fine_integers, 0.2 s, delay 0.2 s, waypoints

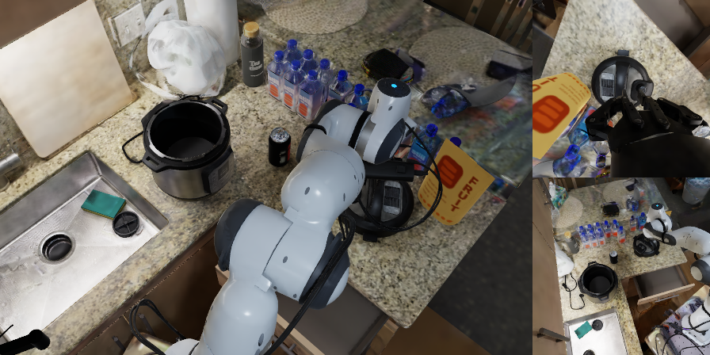R 640 -167 307, 1 -4 -100, -21 98 -4, 31. Camera -153 -152 1422, 53 18 -83, 31 -95 -1
63985,-16703,30651,-3241,31176,-575,3085

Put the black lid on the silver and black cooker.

66386,-18225,29451,-2649,31332,-112,3042
